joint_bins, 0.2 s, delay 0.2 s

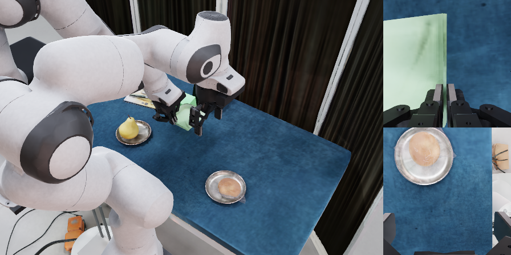R joints 0 -41 0 -155 -1 112 46, 320 -255 302, -3 -2 -100, -100 2 3, 85. L joints -44 5 12 -150 13 171 7, 422 -25 119, 27 -11 -96, -96 10 -28, 4. Camera -305 -687 1016, 57 45 -69, 62 -79 0

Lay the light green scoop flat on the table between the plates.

128 128 128 128 128 128 128 255 108 143 133 136 160 120 94 1
